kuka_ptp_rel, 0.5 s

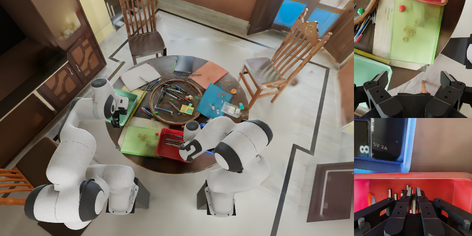R joints 6 -2 31 -168 3 165 90, 266 -112 53, 0 -1 -100, -98 18 0, 6. L joints 0 -40 1 -153 -1 112 46, 330 308 309, -1 -2 -100, -100 -2 1, 85. Camera -191 -30 1257, 50 1 -87, 2 -100 1

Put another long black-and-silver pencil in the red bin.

R: PTP_REL {A1 0.01, A2 0.11, A3 -0.24, A4 -0.12, A5 -1.91, A6 0.38, A7 1.47}
R: GRIP(20.4)
